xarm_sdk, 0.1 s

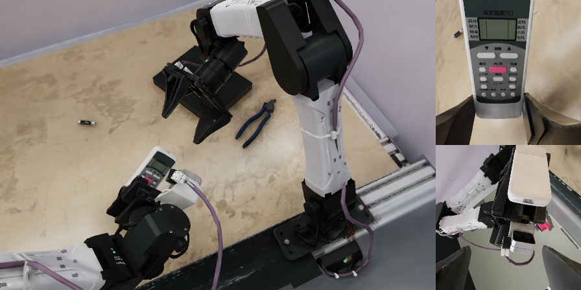R 248 -113 170, -35 87 -34, -40 -47 -79, 80. L 193 15 70, 89 -24 -39, -45 -60 -66, 54. Camera -133 -23 731, 48 -20 -86, -41 -91 -1
right.set_servo_cartesian([247.7, -112.9, 170.3, -113.3, 30.9, 9.6])
right.set_gripper_position(720)
left.set_servo_cartesian([192.7, 15.0, 70.3, -120.5, -40.0, -84.2])
left.set_gripper_position(489)

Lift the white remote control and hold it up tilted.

right.set_servo_cartesian([235.8, -92.5, 170.7, -113.4, 30.5, 13.9])
right.set_gripper_position(723)
left.set_servo_cartesian([200.6, 19.7, 111.6, -102.6, -39.1, -106.9])
left.set_gripper_position(381)
